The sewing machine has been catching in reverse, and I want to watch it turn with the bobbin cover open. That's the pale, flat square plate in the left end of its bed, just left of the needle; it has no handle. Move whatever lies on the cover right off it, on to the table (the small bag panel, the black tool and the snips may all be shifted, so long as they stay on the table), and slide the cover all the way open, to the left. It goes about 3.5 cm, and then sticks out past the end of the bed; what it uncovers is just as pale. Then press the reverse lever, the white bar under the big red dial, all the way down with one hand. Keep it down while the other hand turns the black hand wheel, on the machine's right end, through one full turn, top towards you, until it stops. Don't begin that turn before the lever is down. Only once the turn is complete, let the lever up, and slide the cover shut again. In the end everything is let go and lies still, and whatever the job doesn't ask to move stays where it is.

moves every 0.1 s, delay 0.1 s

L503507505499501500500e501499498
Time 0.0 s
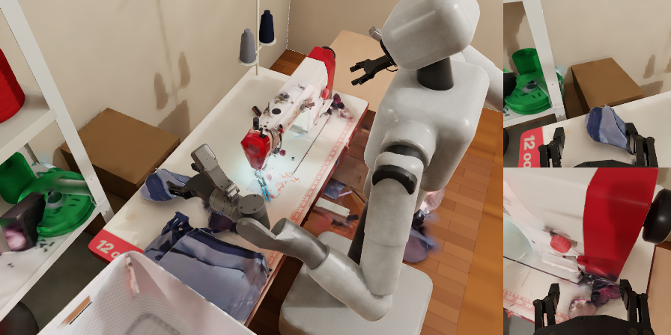C550 R589729553417556507509501600072e687694480 L454699413430526567569500573073e566719344

L512525518495506499500e505496492
L527550533491511497500e510492485
L545572544488516495500e514488479
L565589548487521494500e517484475
L583594544488523492500e517481474
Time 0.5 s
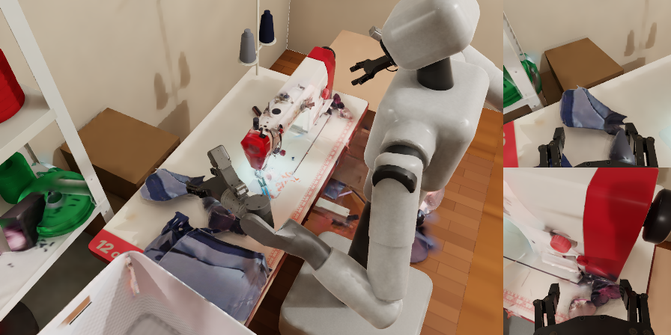C550 R589729553417556507509501600072e687694480 L467719428443536574580506559073e570716338

L596591536490524490500e516480475
L598577526492522491500e513481479
L586558515494517492500e510484483
L557535507497511494500e506489490
L524515502499505497500e502496496
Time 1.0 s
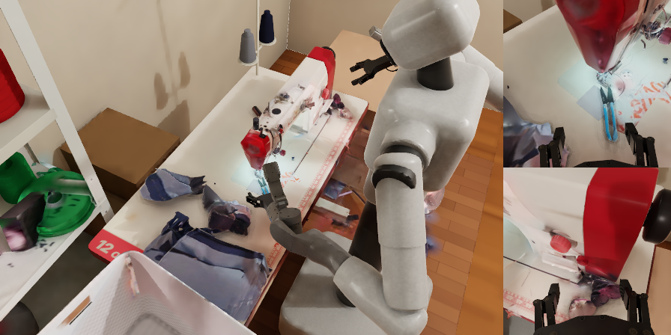C550 R589729553417556507509501600072e687694480 L509755442476552582596501527073e576708328

L506504500
hold
hold
hold
L500507505500500500473
L499513510500499500473
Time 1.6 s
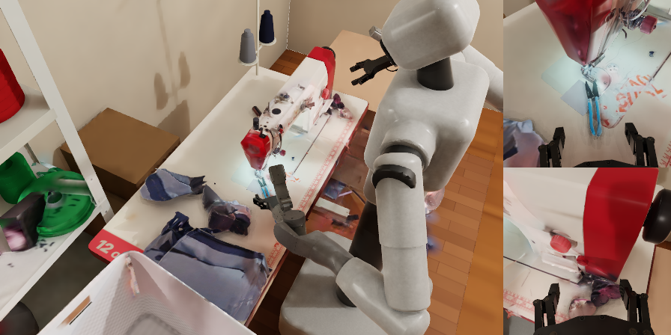C550 R589729553417556507509501600072e687694480 L513758443479553582597500525073e577707327

L497517516500499500482
L497519518
L498511512
L498509510
L496510511
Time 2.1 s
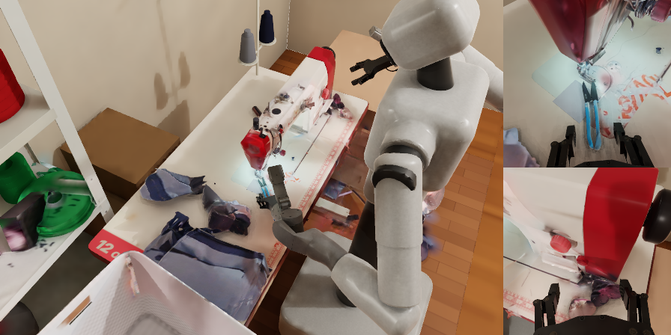C550 R589729553417556507509501600072e687694480 L512766449479553582597500525046e575712333

L498507508
L498504506
L498505506
L498503505500499500463
L499501502500499500463
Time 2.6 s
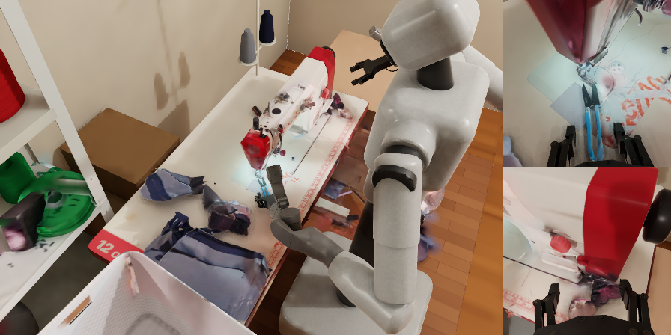C550 R589729553417556507509501600072e687694480 L511769452479553582597500525041e574715336

L499500500500499500475
L499500500500500500493
L500500500500500500495
L500500501500500500495
L500500500500500500495
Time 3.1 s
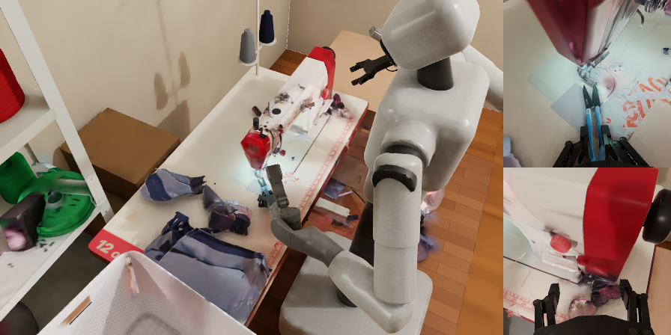C550 R589729553417556507509501600072e687694480 L511769452478553582597500525015e574715336

L500496499500500500504
L500492497
L501488495
L502487494
L502491497
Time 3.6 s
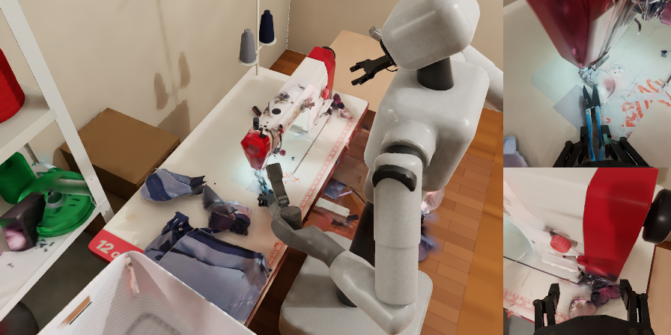C550 R589729553417556507509501600072e687694480 L511766451478553582597500526015e574714335

L501496499
hold
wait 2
L502500488
L503500476
L504501466500499500500
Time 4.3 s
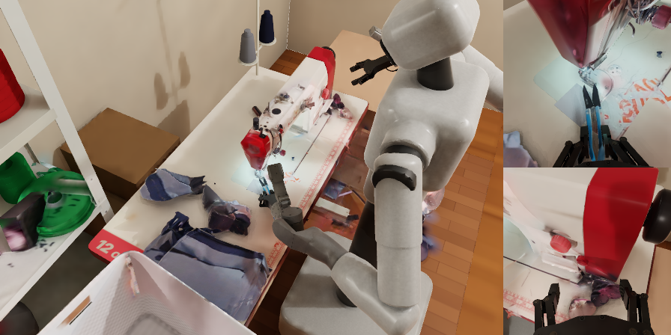C550 R589729553417556507509501600072e687694480 L512764448478553582597500525015e576711332

L505501464
L505502470
L505502471499499500500
L505501467
L505502474
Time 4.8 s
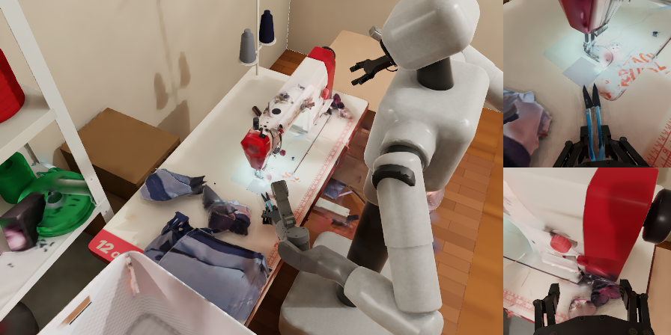C550 R589729553417556507509501600072e687694480 L514764434477553582596500527015e581702324

L503505481
L502506484500499500500
L501510485
L501511489
L501509493
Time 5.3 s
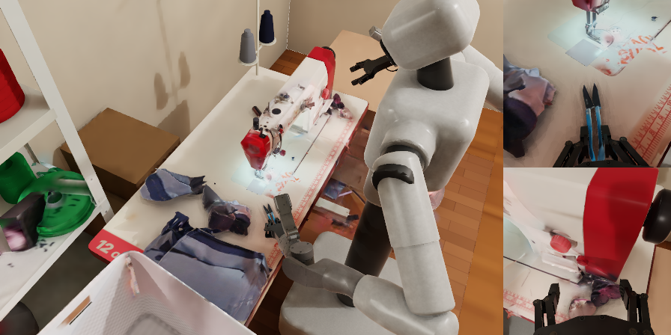C550 R589729553417556507509501600072e687694480 L515767423476553581596500528015e584696320

L500507495
L500505497500500500525
L500502499500500500525
L501501500500500500518
hold
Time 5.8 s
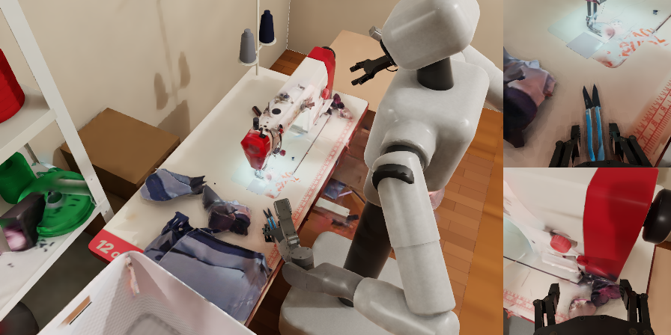C550 R589729553417556507509501600072e687694480 L515769421476553581596500528037e585696320

hold
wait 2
L500494500
L500487500
L499476502
L499470503
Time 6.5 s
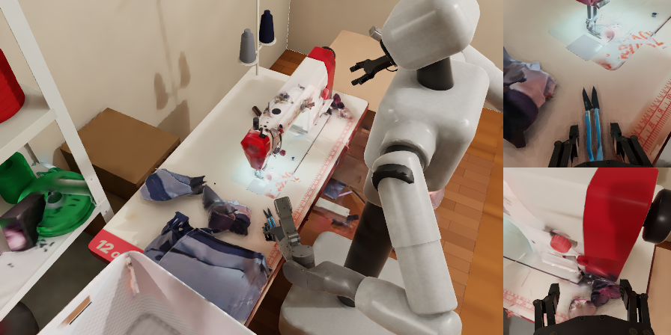C550 R589729553417556507509501600072e687694480 L516766421476553581596500528039e585695319

L499480503
L499493501
hold
hold
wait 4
L498499506500496497461
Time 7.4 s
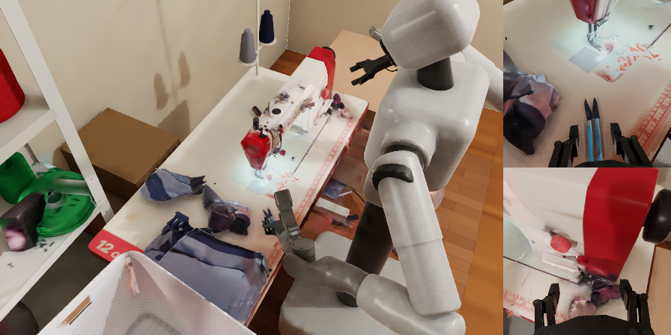C550 R589729553417556507509501600072e687694480 L515760422476553581596500528039e586693318

L496500512500492493461
L495498520500488491474
L494497523500486490494
L494496525501486489500
L493496525501486490500
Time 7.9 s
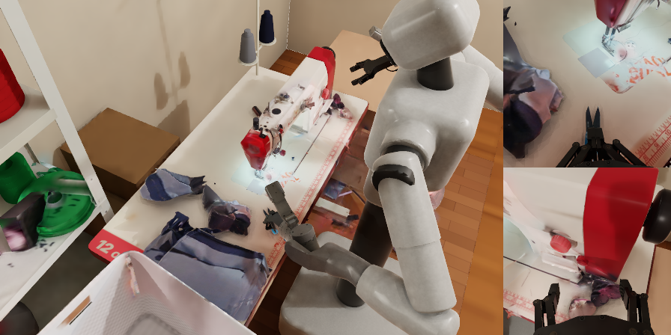C550 R589729553417556507509501600072e687694480 L513761428470559575588487545000e588701324

L492496525500486490500
L493495526500486489500
L492495526501486489500
L492495526501486490500
L492497526501487491500
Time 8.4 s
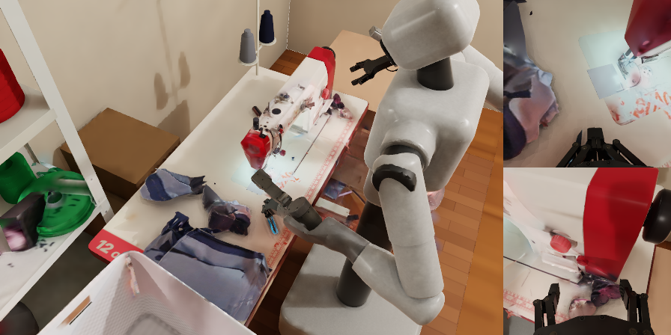C550 R589729553417556507509501600072e687694480 L510761439465567565569472567000e591716342

L492499528501489491500
L492506531501493494500e490516537
L491510535501497498500e481512524
L495509523
L496509521
